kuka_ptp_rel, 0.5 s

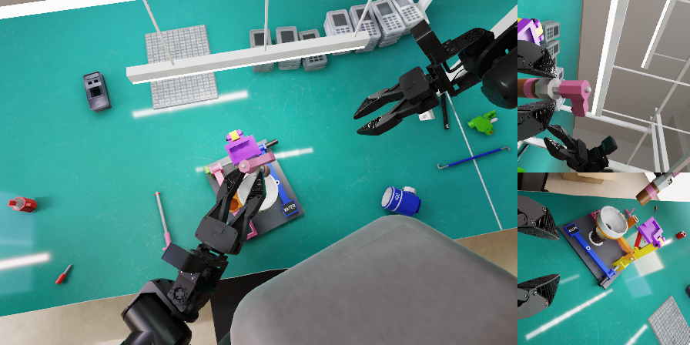R joints -59 -71 61 -98 -49 37 70, 413 -245 222, -8 73 -67, 89 -25 -37, 46. L joints 27 51 -32 -140 30 -13 15, 327 30 294, 79 -61 6, -61 -76 24, 29. Camera 168 51 861, 27 -6 -96, -21 -98 0

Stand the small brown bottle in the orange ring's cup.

R: GRIP(45.5)
L: PTP_REL {A1 12.50, A2 11.76, A3 4.81, A4 -0.82, A5 -6.31, A6 3.77, A7 12.71}
L: GRIP(0.0)
